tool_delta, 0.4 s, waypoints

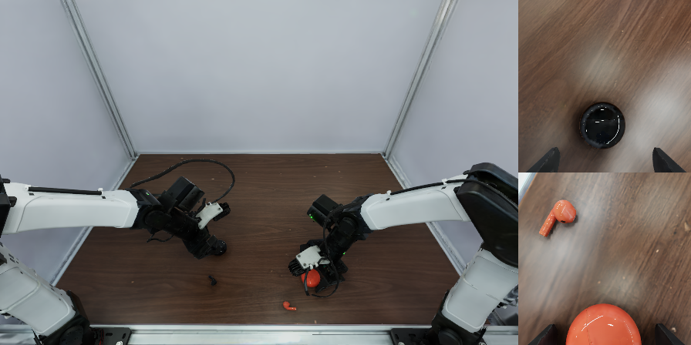R 136 641 331, -42 88 -20, -44 0 90, 75. L -141 594 411, 43 87 24, 58 -6 -82, 74. Camera 655, 0 64 77, 100 1 0

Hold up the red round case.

R500501499500500500484 L516504496493492478501
